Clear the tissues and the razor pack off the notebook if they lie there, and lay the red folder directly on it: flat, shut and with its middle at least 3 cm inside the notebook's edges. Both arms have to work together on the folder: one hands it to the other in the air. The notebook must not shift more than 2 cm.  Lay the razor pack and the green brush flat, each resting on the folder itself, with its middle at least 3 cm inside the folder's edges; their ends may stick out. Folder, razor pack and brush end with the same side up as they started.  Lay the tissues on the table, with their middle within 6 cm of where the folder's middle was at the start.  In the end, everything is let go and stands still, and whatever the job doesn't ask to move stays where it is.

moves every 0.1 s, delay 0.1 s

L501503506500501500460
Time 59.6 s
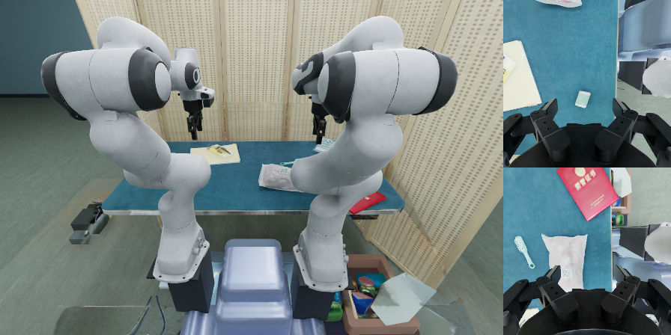C532 R570608479500600501493501400085e562524360 L443607485501600501497501400085e437524366

L501506512500502500460
L504515531500506500461
L506524547499510500470
L508535567498514500481
L510544582497516501490
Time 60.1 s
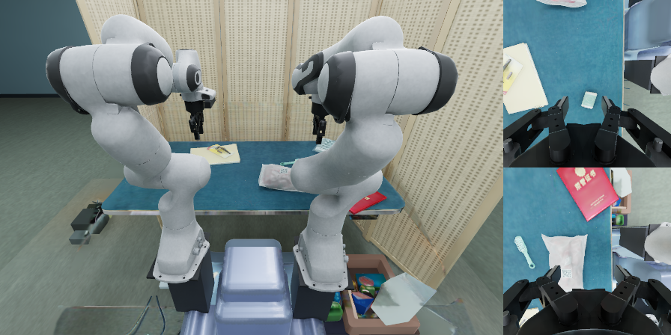C532 R570608479500600501493501400085e562524360 L444610491501600504492504400047e437522373

L510549591496518501500
L510552596496519501500
L510552598496519501500
L510552599496519501500
L510551600497519501500
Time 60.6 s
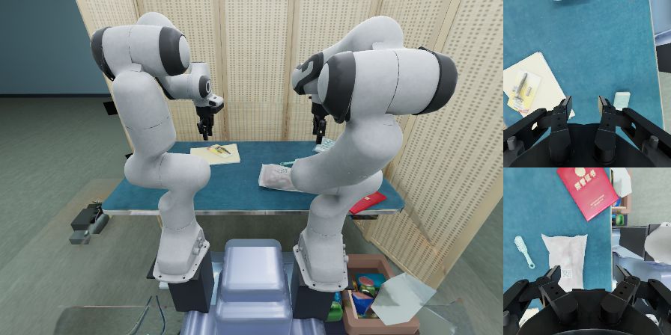C532 R570608479500600501493501400085e562524360 L447623517501600503474503404042e439516404

L511550600498519501500
L512550600498519501500
L512550600498518500500
L513551601499518500500
L513551600498517500500
